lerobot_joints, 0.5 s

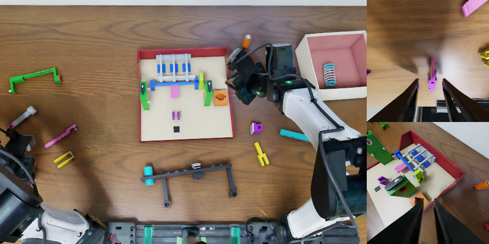R joints 8 101 63 -15 -28 -32, 418 -114 110, 45 54 -72, 77 -64 0, 20. L joints 49 101 57 -50 -7 53, 160 473 26, -13 3 -99, -5 -100 -2, 43. Camera 24 27 900, 32 0 -95, 0 -100 0
{"right_j1.pos": 8.3, "right_j2.pos": 101.2, "right_j3.pos": 62.8, "right_j4.pos": -15.5, "right_j5.pos": -28.4, "right_j6.pos": -32.4, "right_grip.pos": 22, "left_j1.pos": 48.7, "left_j2.pos": 101.2, "left_j3.pos": 57.4, "left_j4.pos": -49.7, "left_j5.pos": -6.5, "left_j6.pos": 52.9, "left_grip.pos": 47}

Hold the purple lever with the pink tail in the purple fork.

{"right_j1.pos": 8.3, "right_j2.pos": 101.2, "right_j3.pos": 62.8, "right_j4.pos": -15.5, "right_j5.pos": -28.4, "right_j6.pos": -32.4, "right_grip.pos": 22, "left_j1.pos": 48.7, "left_j2.pos": 103.1, "left_j3.pos": 57.2, "left_j4.pos": -49.4, "left_j5.pos": -6.7, "left_j6.pos": 53.4, "left_grip.pos": 48}
